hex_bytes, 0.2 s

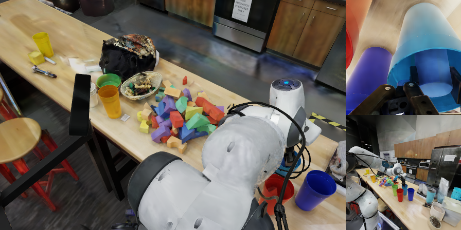R 391 735 476, 29 95 -6, 11 2 99, 36. Camera 871, 0 73 68, 100 1 0

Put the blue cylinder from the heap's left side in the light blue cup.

8047FD80580B8038036C2
